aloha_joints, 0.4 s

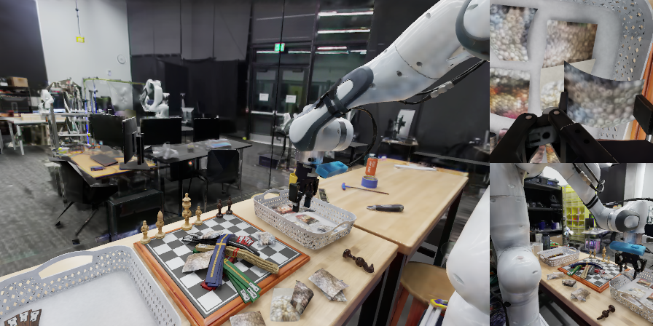R joints -12 -5 -8 -136 2 132 -22, 460 -166 109, -1 2 -100, -1 100 2, 62. Camera 58 498 443, 70 -67 -24, -68 -73 6
[-0.212, -0.081, -0.140, -2.367, 0.031, 2.296, -0.379, 0.74]

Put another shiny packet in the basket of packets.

[-0.251, 0.005, -0.182, -2.491, 0.043, 2.516, -0.362, 0.27]
